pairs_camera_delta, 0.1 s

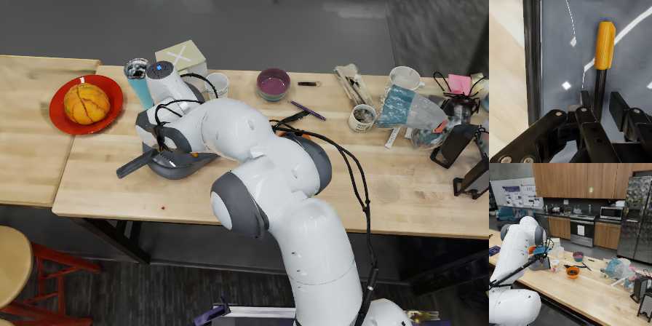R -205 -79 1155, 1 45 90, -73 62 -30, 27. Camera 1027, -1 -45 -90

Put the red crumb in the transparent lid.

position x=-1 y=-13 z=-32 rotation rx=-0.1 ry=-0.1 rz=+0.0
